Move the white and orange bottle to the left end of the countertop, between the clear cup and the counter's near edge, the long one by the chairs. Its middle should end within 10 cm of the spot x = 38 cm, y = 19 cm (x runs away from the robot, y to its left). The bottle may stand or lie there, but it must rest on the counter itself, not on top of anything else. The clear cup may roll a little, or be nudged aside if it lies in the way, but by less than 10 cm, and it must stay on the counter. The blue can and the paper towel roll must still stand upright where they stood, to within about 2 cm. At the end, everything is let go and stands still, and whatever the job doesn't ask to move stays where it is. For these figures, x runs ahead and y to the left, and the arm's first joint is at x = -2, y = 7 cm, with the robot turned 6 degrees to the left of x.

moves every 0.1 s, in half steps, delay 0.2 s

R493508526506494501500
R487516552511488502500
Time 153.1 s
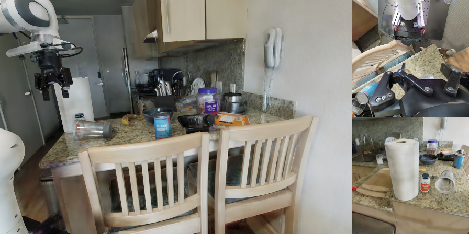C516 R392532421507598481405512527089e379464314

R480526578518478505500
R475532592522472507500
R475532584522472507500
R472532584524470508494
R470530585527468508494
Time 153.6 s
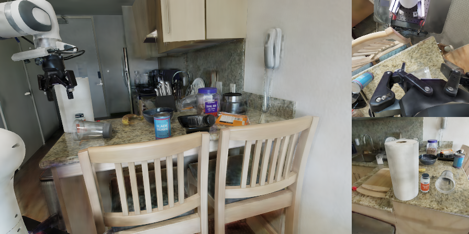C516 R390535432507599491402509519089e380463317

R475524567523472509495
R475524567523470509500
R475526574528468510500
R480522559523474509500
R480524564523472509500
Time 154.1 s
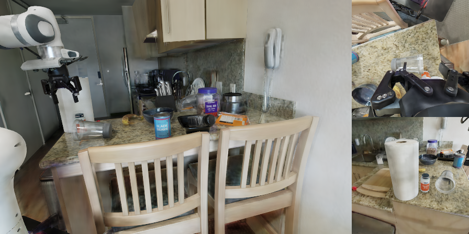C516 R385540448504600509400504500083e382461322

R477524573526468509500
R481520561523474509500
R480524567523472509500
R477528573526470509500
R478524568523474509495
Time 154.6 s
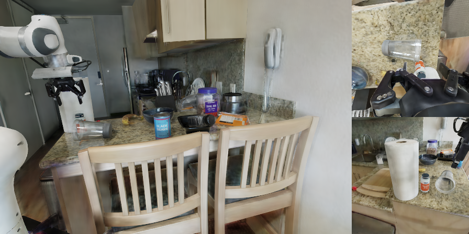C516 R382543459498598522401502485083e384460326

R480528564519476507495
R481526558516480506500
R482524555516482506500
R485520549513484506500
R488514539512486504500
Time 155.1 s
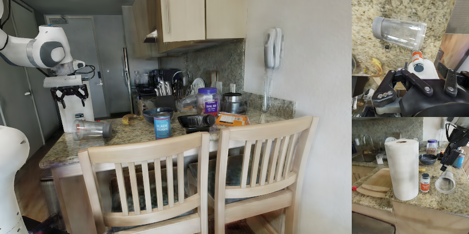C516 R379548472490594534405501470078e387459334

R489512534509490503500
R490508528508492504500
R491508526507494503500
R492508524505494504500
R492508524505494504500
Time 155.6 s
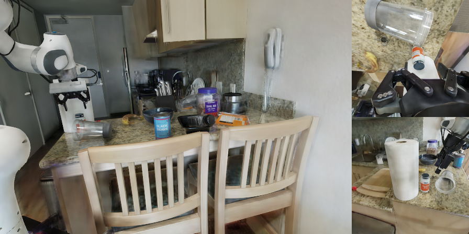C516 R377552477487592537406501465078e388459339

R493506526505494504500
R494502523504496502500
R494498521
R494496516
R496494515
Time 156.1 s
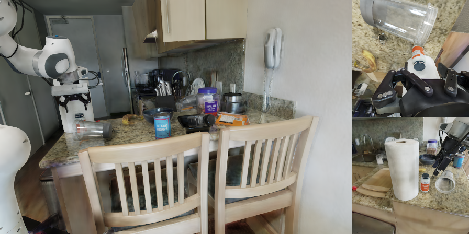C516 R377554478486592538407501464078e388459341

R496494512
R498494511
R498496508
R499500506
R498500501
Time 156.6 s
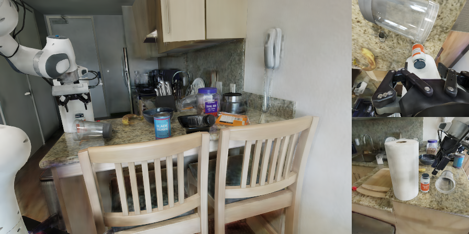C516 R376553480485591539407501463078e388459342

hold
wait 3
R497518509
R492538520
R488564529
R486576533
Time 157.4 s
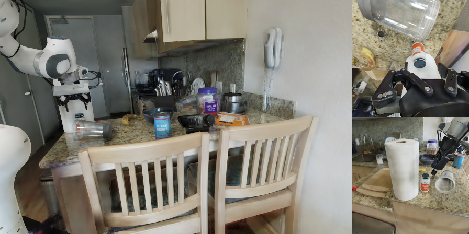C516 R376554481485591539407501463078e388459345

R487572531
R487562528
R488548525
R488536522
R489528519
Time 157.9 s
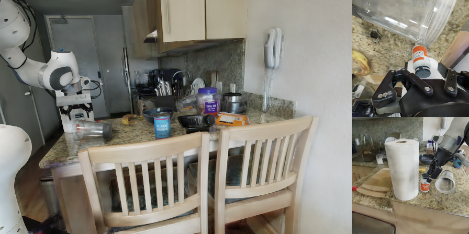C516 R374567486485591539407501463078e388461354

R490518514
R492516513
R491514511
R491516511
R491518511
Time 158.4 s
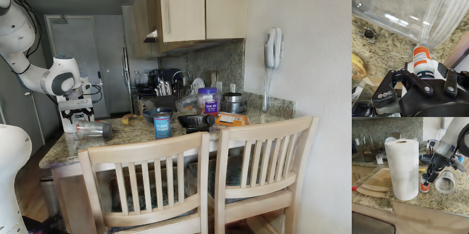C516 R374571488485591539407501463078e388462359

R491514508
R493512507
R492508506
R493504504501500502460
R492502503501500502460
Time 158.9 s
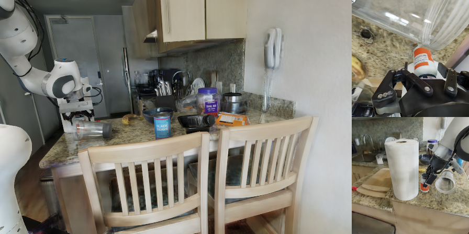C516 R373574489485591539407501463078e388462361

R492500503500500500460
R494500502500498500460
R494500502500498500460
R496502501500500500460
R498502501500500500460
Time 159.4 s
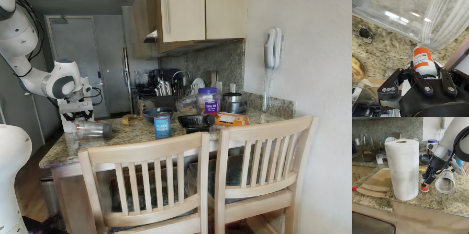C516 R372574490485591539407501463052e388462362

R500502500500500500460
hold
hold
R504502499
R504502499
R504500499
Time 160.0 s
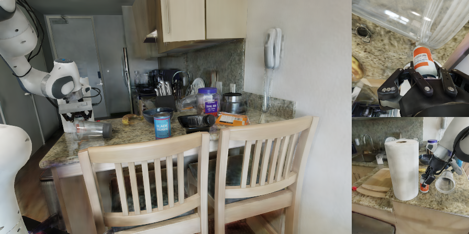C516 R372574490485591539407501462052e388462362

hold
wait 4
R506482498
R512462499
R528424503
R542392501
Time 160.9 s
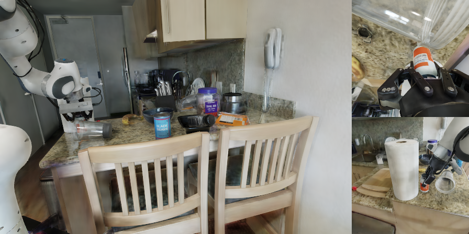C516 R373574490485591539407501463052e388462361

R563366487
R579356471
R590368437
R593386412
R581420395
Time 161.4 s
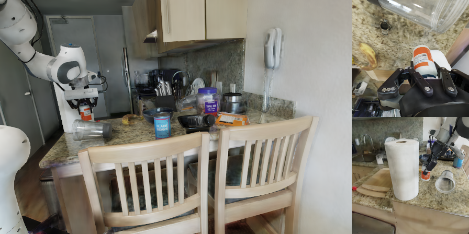C516 R383554491484590540407500463052e389461353

R567448388
R555470384
R535484405
R532492404
R533498398
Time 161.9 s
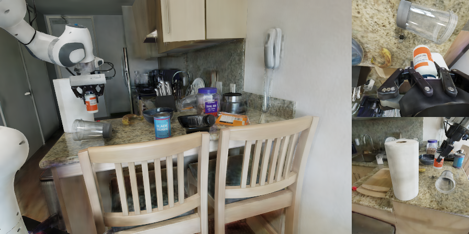C516 R397544478484590540407500463052e390459337

R540504387
R532502404
R530510401
R526518398
R529528392
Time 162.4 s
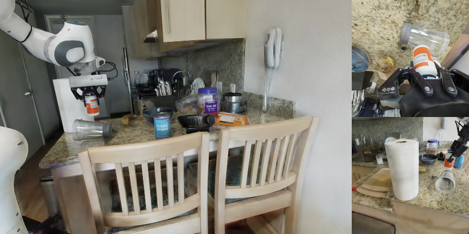C516 R403545465484590540407500463052e389460325

R523522408
R520534415
R516548420
R517560421
R515572432
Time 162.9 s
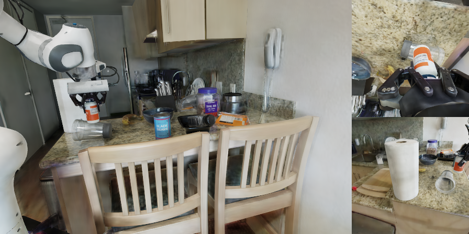C516 R407551452484591538407499463052e388462316

R510574447
R505566461
R499556474
R494546484
R490538492
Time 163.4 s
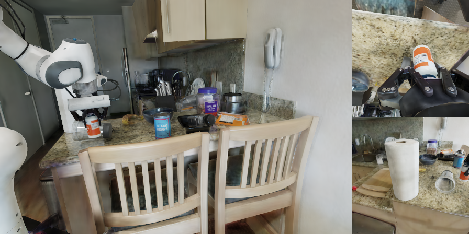C516 R410565443486592537407501463052e388463314

R489534498
R487522499
R488518501
R488516501
R488516501
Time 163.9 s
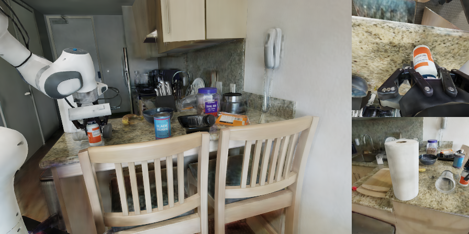C516 R410571443486592538407501463052e389462316

R487518499
R489516498
R489512498
R489510498
R488506501
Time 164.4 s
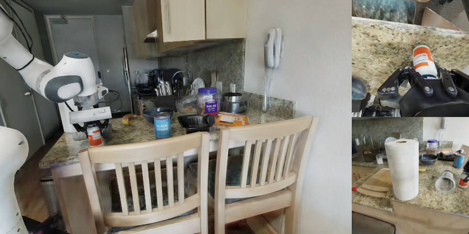C516 R410574443486592538407501463052e390462318

R487502499
R489502498
R489502498
R489502498
R489502498
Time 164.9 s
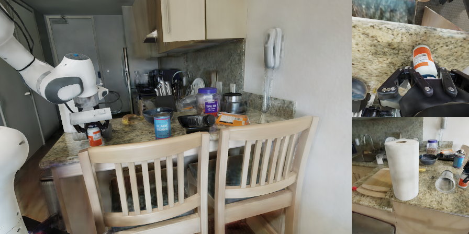C516 R410574443486591538407501463052e391462319

R491502494
R493502493
R496502493
R496502493
R498502494
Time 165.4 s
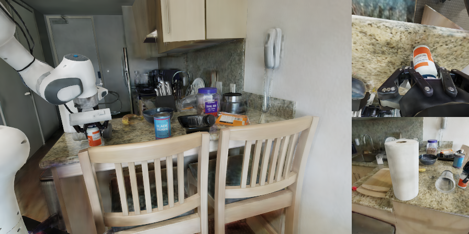C516 R409574443485591539407501463052e392462318

R499502496
hold
hold
hold
hold
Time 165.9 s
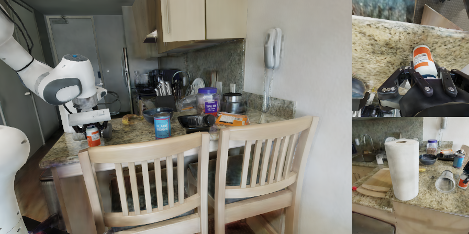C516 R409574443485591539407501462052e392462317

R502502499500500500538
R502502499500500500538
R502502499500500500538
R502498503500500500530
R503490508502500499521
R502490511502500499513
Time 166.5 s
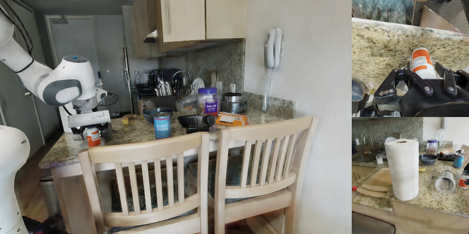C516 R408576441485591538407500462076e392462317

R502490511
R504490509
R503492508
R501494504
hold
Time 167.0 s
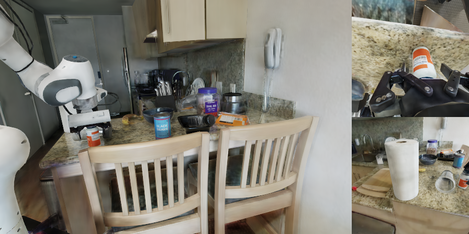C516 R409575442485591539407501462089e392462317

hold
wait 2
R501476497
R501452494
R505412489
R508380483
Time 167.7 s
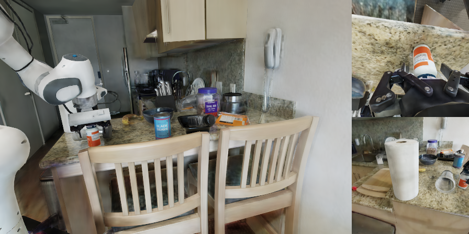C516 R408573443485590540408501461089e391463315

R510370479
R511374476
R509416477497506499500
R508458480494506499500
R508492483494506499500
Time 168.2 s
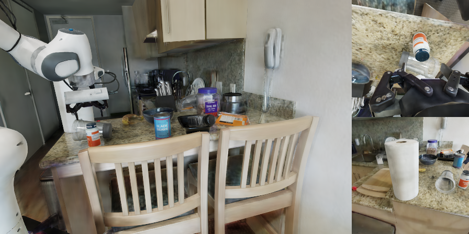C516 R409551443484590541408501461089e387466306

R508506487492504498500
R509510489493504497500
R509510489493504497500
R509506492494504499500
R506504494
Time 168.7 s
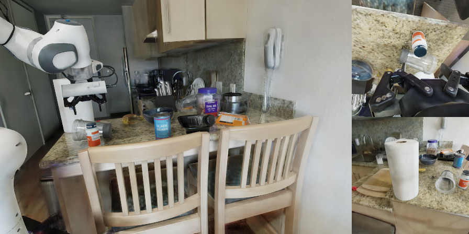C516 R409549441484590540408501461089e386468302

R503502498
hold
hold
hold
hold
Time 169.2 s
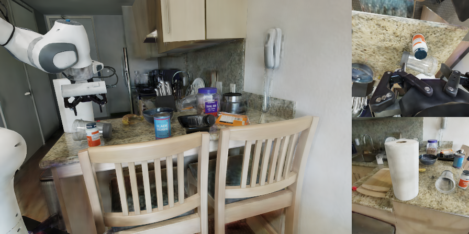C516 R410550440485591539407501463089e386468303

hold
hold
hold
hold
hold
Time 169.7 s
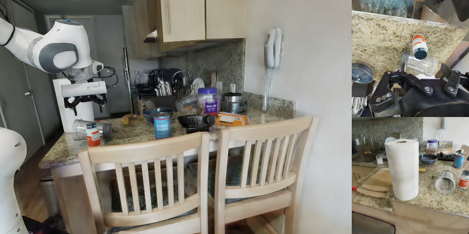C516 R410550440485591539407501463089e386468303

hold
hold
hold
hold
hold
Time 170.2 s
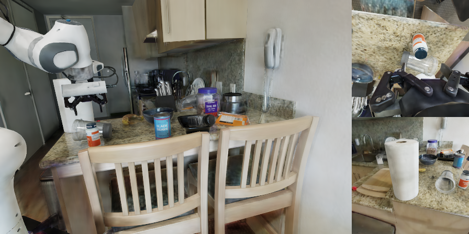C516 R410549441485591539407501463089e386468303

done
